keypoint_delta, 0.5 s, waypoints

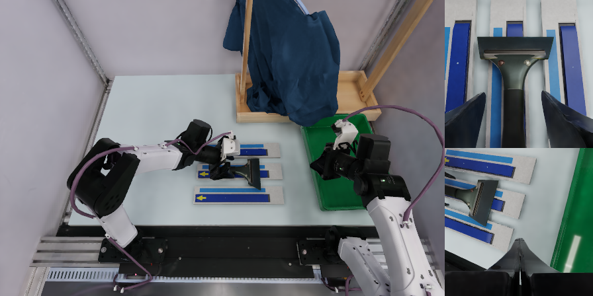R 262 687 350, -40 59 70, 92 29 27, 0. L 19 786 393, 87 50 0, 1 0 -100, 65. Camera 858, -2 86 51, 100 2 0

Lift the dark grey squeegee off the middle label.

R500500500 L490531503501493489506494498
